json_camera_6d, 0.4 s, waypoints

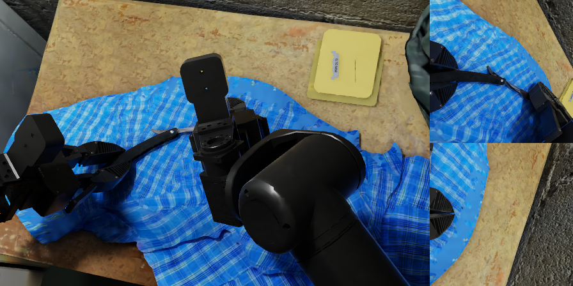R 20 -49 868, 2 -38 93, 97 -23 -11, 0. L -142 27 877, 67 -16 72, 53 79 -31, 17. Camera 848, -18 -25 -95
{"right": {"position": [0.020, -0.049, 0.868], "rotation": [-0.260, -0.895, -0.362, 0.965, -0.235, -0.114], "gripper": 0.000}, "left": {"position": [-0.142, 0.027, 0.877], "rotation": [0.521, -0.589, -0.618, 0.527, 0.792, -0.310], "gripper": 0.017}}

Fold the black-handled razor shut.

{"right": {"position": [0.023, -0.006, 0.856], "rotation": [-0.261, -0.895, -0.361, 0.965, -0.235, -0.116], "gripper": 0.000}, "left": {"position": [-0.142, 0.027, 0.877], "rotation": [0.521, -0.589, -0.618, 0.527, 0.791, -0.310], "gripper": 0.000}}
